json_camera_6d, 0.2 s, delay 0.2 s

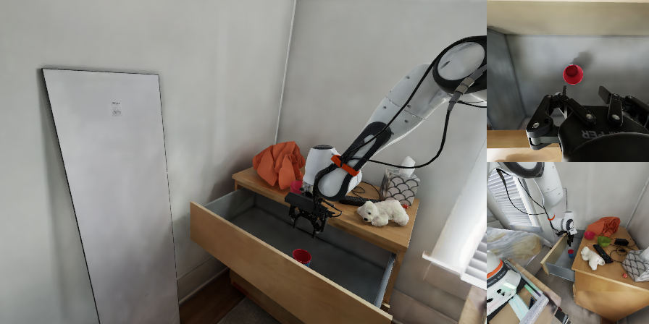R 235 270 911, -10 93 36, -76 -30 58, 77. Camera 504, 7 -94 -35
{"arm": {"position": [0.235, 0.270, 0.911], "rotation": [-0.645, 0.215, -0.734, -0.759, -0.300, 0.579], "gripper": 0.077}}

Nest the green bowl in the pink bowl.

{"arm": {"position": [0.270, 0.158, 0.884], "rotation": [-0.650, 0.211, -0.730, -0.755, -0.287, 0.589], "gripper": 0.059}}
